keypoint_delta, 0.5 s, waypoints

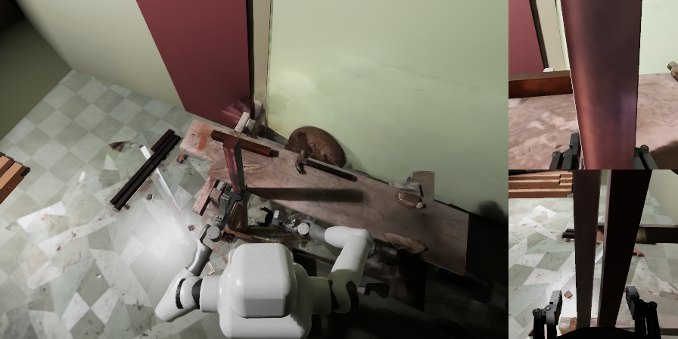R 10 1301 284, -90 23 36, 37 -1 93, 69. L -95 1095 385, 38 8 92, 92 0 -38, 41. Camera 1174, -1 92 40, 100 1 0

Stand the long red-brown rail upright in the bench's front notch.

R517494487501500498500501498 L510507525496514500504514496
